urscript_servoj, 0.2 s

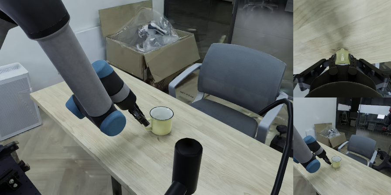R joints -186 -54 123 -190 -100 -164, 607 31 80, 48 -22 -85, 41 91 -1, 45. Camera 37 -528 689, 61 58 -54, 69 -73 0
servoj([-3.2406, -0.9350, 2.1458, -3.3132, -1.7462, -2.8653])
rq_move(121)

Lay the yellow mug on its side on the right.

servoj([-3.2424, -0.9245, 2.1382, -3.3188, -1.7449, -2.8679])
rq_move(120)
